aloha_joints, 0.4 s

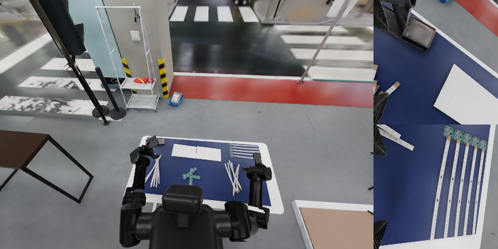R joints -11 -28 -18 -95 14 71 42, 464 -543 39, 52 -8 -85, -2 -100 8, 95. L joints -35 14 -5 -71 -47 21 -66, 643 244 67, 50 -32 -81, -82 -47 -33, 95. Camera -124 -23 1308, 65 0 -76, -2 -100 -2
[-0.618, 0.247, -0.096, -1.234, -0.821, 0.363, -1.158, 1.00, -0.195, -0.494, -0.308, -1.664, 0.237, 1.233, 0.736, 1.00]

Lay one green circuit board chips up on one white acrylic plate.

[-0.618, 0.247, -0.096, -1.234, -0.821, 0.363, -1.158, 1.00, -0.132, -0.670, -0.246, -1.669, -0.235, 1.235, 0.416, 1.00]
